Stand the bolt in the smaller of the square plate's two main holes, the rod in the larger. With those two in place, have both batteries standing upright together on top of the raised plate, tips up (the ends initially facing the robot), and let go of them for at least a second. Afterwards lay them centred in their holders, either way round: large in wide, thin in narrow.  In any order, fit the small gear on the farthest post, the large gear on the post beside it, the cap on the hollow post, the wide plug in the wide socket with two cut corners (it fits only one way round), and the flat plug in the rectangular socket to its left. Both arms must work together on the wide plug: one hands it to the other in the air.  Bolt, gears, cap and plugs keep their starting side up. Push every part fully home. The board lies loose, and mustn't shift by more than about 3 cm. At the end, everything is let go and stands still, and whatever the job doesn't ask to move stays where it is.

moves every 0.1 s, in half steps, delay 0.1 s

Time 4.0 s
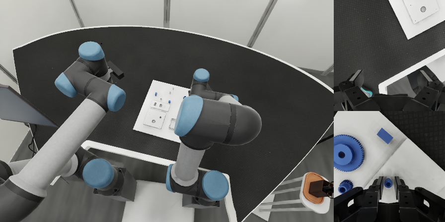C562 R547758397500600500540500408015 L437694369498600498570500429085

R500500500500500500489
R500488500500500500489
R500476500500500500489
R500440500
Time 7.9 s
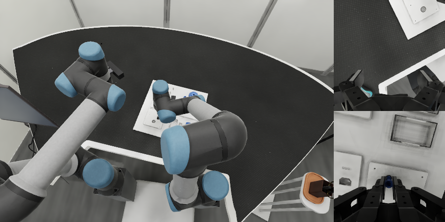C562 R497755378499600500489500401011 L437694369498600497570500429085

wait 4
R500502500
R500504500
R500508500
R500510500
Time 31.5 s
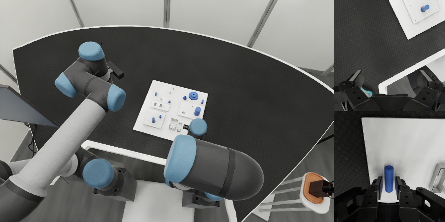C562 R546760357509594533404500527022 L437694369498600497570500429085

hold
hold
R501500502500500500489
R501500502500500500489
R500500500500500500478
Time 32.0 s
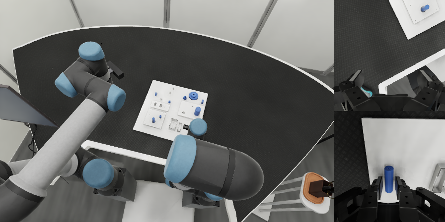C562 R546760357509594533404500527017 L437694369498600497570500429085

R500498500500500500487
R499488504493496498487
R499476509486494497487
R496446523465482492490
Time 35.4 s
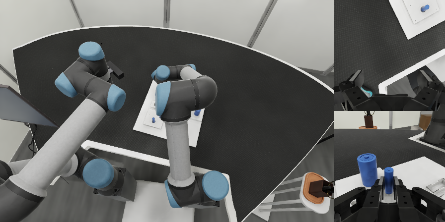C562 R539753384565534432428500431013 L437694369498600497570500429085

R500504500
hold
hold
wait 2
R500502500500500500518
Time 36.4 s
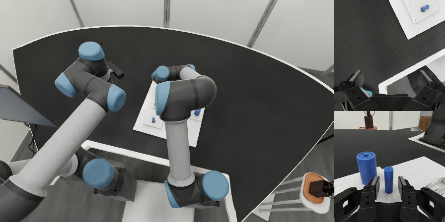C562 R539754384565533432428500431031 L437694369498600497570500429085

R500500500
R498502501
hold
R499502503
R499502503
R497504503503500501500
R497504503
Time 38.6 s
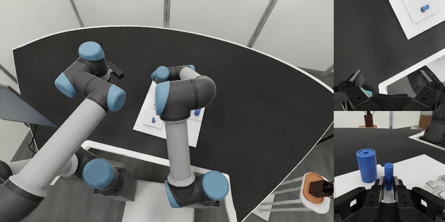C562 R539755384565534432428500431013 L437694369498600497570500429085

R495466493514508503490
R489470481540520511490
R485482469559530515490
R479494461577540519490
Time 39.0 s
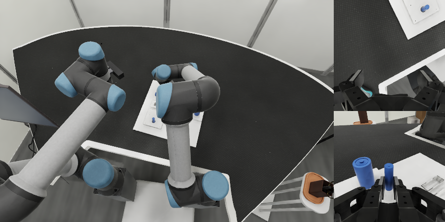C562 R537750382558546433423506437013 L437694369498600497570500429085

R479498459579542518490
R479502459582544519490
R479502459582544519490
R479500459582544521490
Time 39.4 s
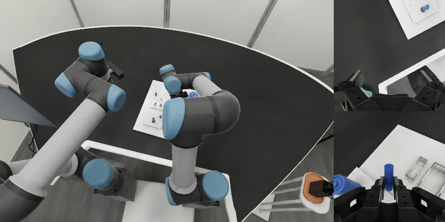C562 R533750375535581453408521467013 L437694369498600497570500429085

R479500459582544519490
R479500461582544519490
R479502461582544519490
R482508462577540519490
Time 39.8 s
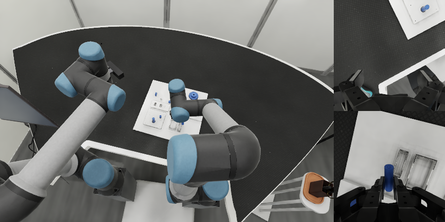C562 R528751368516599495401517504013 L437694369498600497570500429085

R483514466570538517490
R489522476546526511490
R495524485525514506490
R500518494507504502490
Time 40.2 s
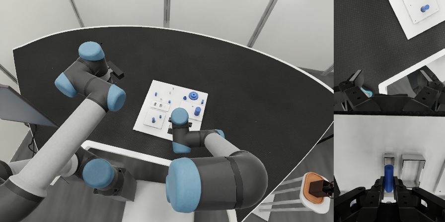C562 R526753363510595531404501527013 L437694369498600497570500429085

R502512495
R501506497
R501504497
R501504496
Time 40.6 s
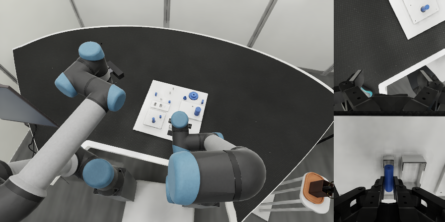C562 R525754363510594533404500528013 L437694369498600497570500429085

R501502497
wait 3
R502502499498500501490
R502504499496500501490
R500508500
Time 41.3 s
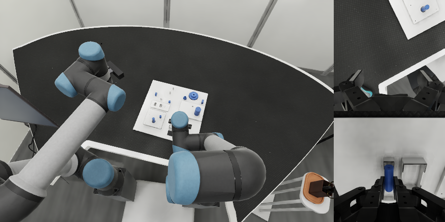C562 R526755362509594532404500529013 L437694369498600497570500429085

R498508501
R498512501
R500512500
R500510500
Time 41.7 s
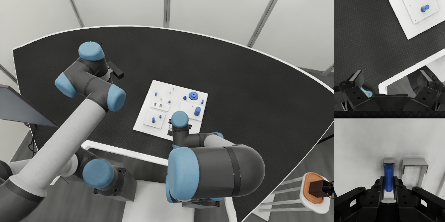C562 R526756363509595531404500529013 L437694369498600497570500429085

R499506498
hold
hold
hold
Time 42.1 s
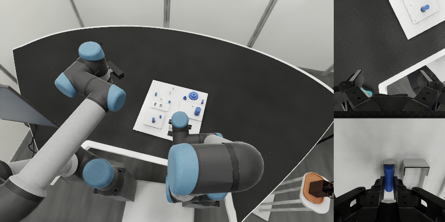C562 R526757363509595531404500529013 L437694369498600497570500429085

hold
R499500498500500500514
R499500498500500500506
R500500500500500500506
hold
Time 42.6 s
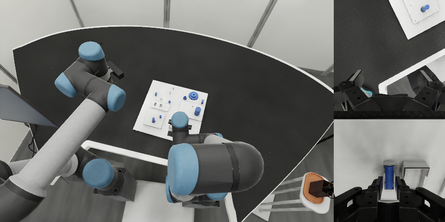C562 R526757362509595531404500529021 L437694369498600497570500429085

hold
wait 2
R500488500
R500476500
R502440506493496498500
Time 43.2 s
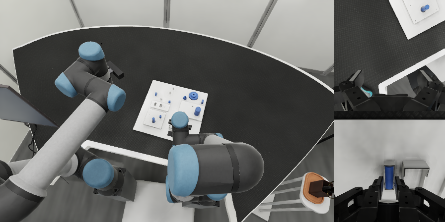C562 R526757362509595531404500529019 L437694369498600497570500429085

R505414513486492497500
R515416531462480490500
R526440542444470486500
R534470553425460483509
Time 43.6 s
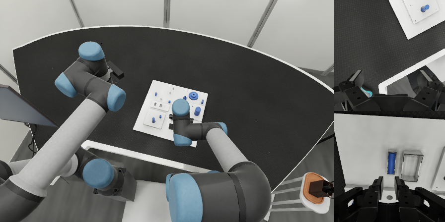C562 R527745365511598517402507521019 L437694369498600497570500429085

R537486555421458482509
R536496557418456481515
R536496557420456480507
R536496557420456480512
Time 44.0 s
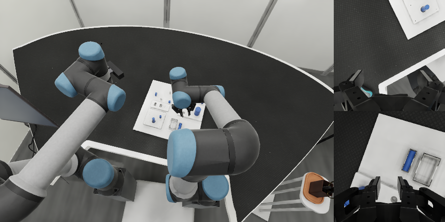C562 R533742374524593472403521487031 L437694369498600497570500429085

R538496556418456481507
R536496557418456481509
R537496559418456481500
R533506556425460481500
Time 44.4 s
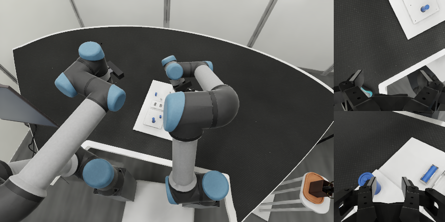C562 R539741383543570443412517455041 L437694369498600497570500429085

R532514552430464483500
R519522534455476489500
R509524520477486496500
R501516504496496499500
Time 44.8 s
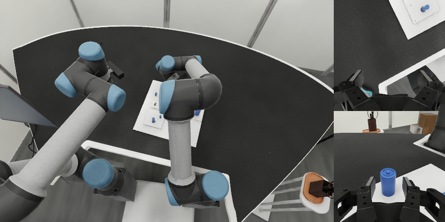C562 R545743392564535432427501432044 L437694369498600497570500429085

R501508504
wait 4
R501506497
R504508494
R513520484
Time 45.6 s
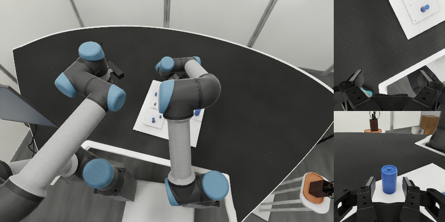C562 R545745392565534432428500431044 L437694369498600497570500429085

R523530477
R529538470
R529536470
R520524480500500500494
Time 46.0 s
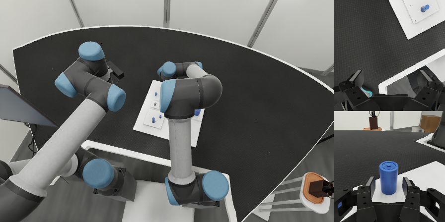C562 R548750389565534432428499431044 L437694369498600497570500429085

R514512486500500500494
R507502495500500500495
R505500496
hold
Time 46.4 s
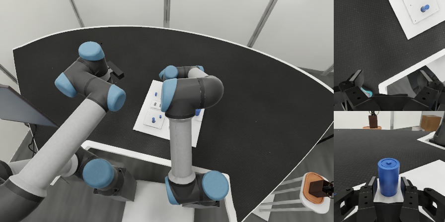C562 R551754386565534432428499431038 L437694369498600497570500429085

hold
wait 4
R500498500500500500489
R500498500500500500489
R500496500500500500462
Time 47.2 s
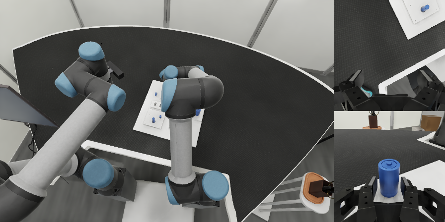C562 R551754386565534432428499431034 L437694369498600497570500429085

R500496500500500500470
R495490498507504502470
R489486493514508503470
R468472482539520509490
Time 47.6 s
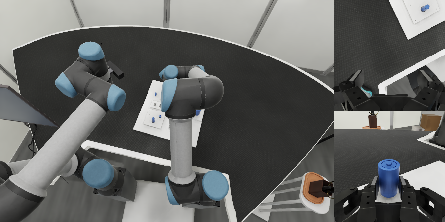C562 R551753386565534432427500431030 L437694369498600497570500429085

R454462472558532513490
R439464467577540519490
R436476466580542520490
R434492466583542518490
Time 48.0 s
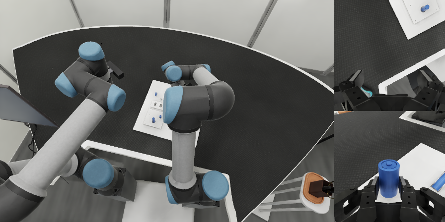C562 R543747381547565440415515450030 L437694369498600497570500429085

R434498466582544519490
R434504466582544519490
R434502466582542521490
R437502468582542521490
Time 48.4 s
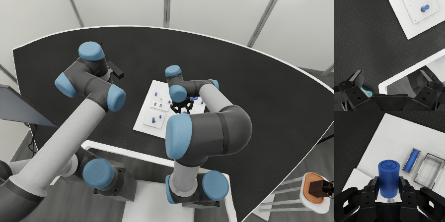C562 R531747375525593472403522486030 L437694369498600497570500429085

R435500468582542521490
R440508469575540519490
R443516472570538517490
R462524482546524511490
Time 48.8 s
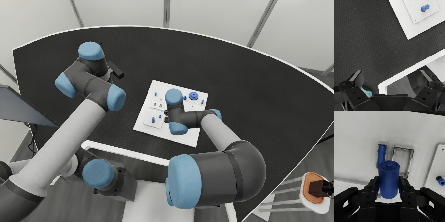C562 R520747369511598517402508519030 L437694369498600497570500429085

R477524489525514506490
R492518496507502502490
R496512495
R497506499
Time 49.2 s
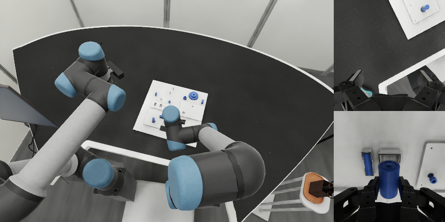C562 R516750367510594533404500529030 L437694369498600497570500429085

R497504499
R497504499
hold
hold
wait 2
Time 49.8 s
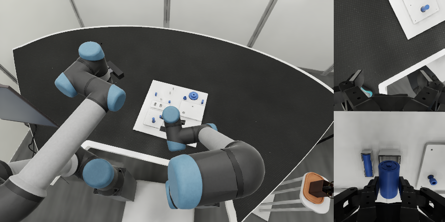C562 R516751367510594533404500528030 L437694369498600497570500429085

R500502500
R497502499
R499506498
R499510498
R502514499
R500514500
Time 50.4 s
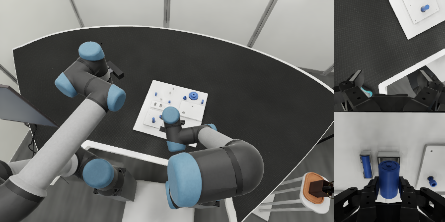C562 R516752367510594533404500528030 L437694369498600497570500429085

R501516497
R501516497
R501516497
R502514499
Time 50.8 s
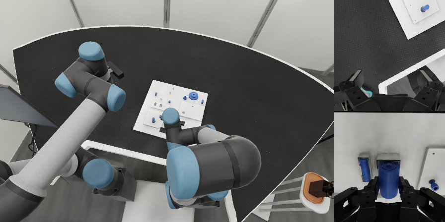C562 R516755367510594533404500528030 L437694369498600497570500429085

R501510497
R501506497
hold
hold
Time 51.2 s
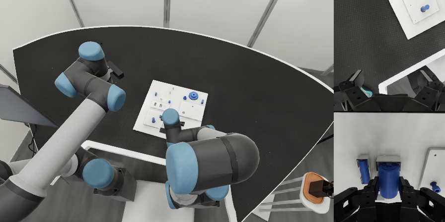C562 R516756367510594533404500528030 L437694369498600497570500429085

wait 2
R502500499498500501514
R502500499498500501505
R500498500498500501505
hold
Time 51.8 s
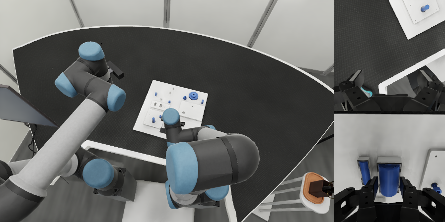C562 R516756367509594532404500528035 L437694369498600497570500429085

hold
hold
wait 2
R501494502
R501490502
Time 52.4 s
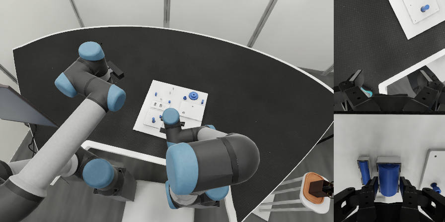C562 R516756367509594531404500528035 L437694369498600497570500429085

R501476502
R500464500
R501466502
R501476502
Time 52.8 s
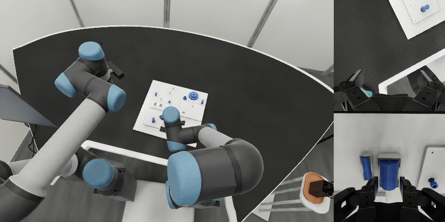C562 R516753367509594531404500528035 L437694369498600497570500429085

R498490513498500501500
R496494525494500502500
R490500572484500504500
R485502610473500508500
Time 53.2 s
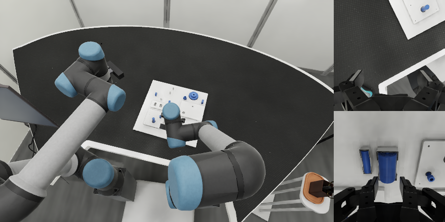C562 R516750368509595530404500528035 L437694369498600497570500429085

R480502644467500510493
R481502645464502511493
R482504632467502510493
R485504616471500508500
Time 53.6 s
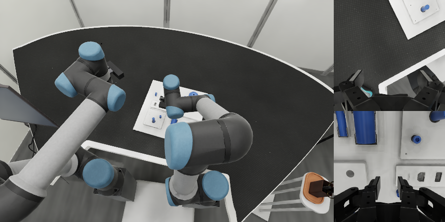C562 R513749391504599513404500528029 L437694369498600497570500429085

R491504569483500506500
R496504536491500503500
R500504506
R501504504
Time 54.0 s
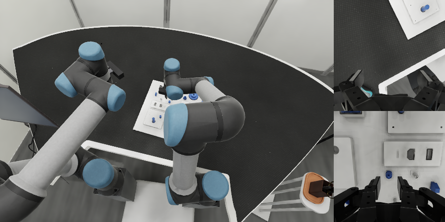C562 R510749406500600500404500529028 L437694369498600497570500429085

R502504499
R502504499
R500504500
R500504500
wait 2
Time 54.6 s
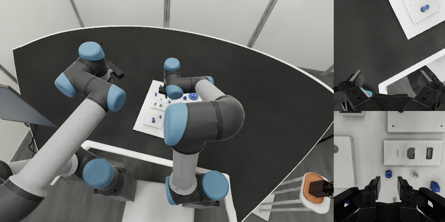C562 R511750406500600499404500529028 L437694369498600497570500429085

hold
R500506500
R502512499
R502530499
R501544497
R499552498
R501548496
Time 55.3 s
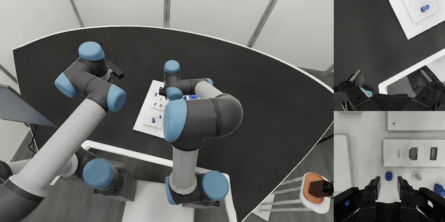C562 R511755406499600499404500529028 L437694369498600497570500429085

R501532496500500500491
R501518496500500500491
R499506498500500500492
R499504498
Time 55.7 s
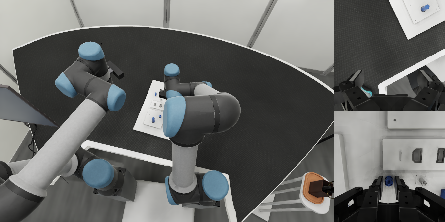C562 R511760406499600500404500529019 L437694369498600497570500429085

R499502498
hold
hold
R499502498500500500490
R499502498500500500490
